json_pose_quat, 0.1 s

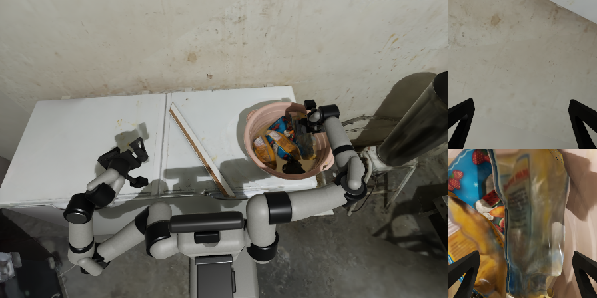R 449 -445 169, 35 -2 -94, 4 -100 3, 89. L 276 252 423, 94 -2 -35, -11 93 -35, 89. Camera -120 -45 1073, 48 -1 -88, -7 -100 -2
{"right": {"position": [0.449, -0.445, 0.169], "rotation": [0.012, 0.984, 0.022, 0.178], "gripper": 0.089}, "left": {"position": [0.276, 0.252, 0.423], "rotation": [0.557, -0.150, 0.809, -0.116], "gripper": 0.089}}

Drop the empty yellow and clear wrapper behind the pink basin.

{"right": {"position": [0.453, -0.459, 0.142], "rotation": [0.011, 0.984, 0.021, 0.176]}, "left": {"position": [0.302, 0.230, 0.381], "rotation": [0.502, -0.162, 0.844, -0.097]}}
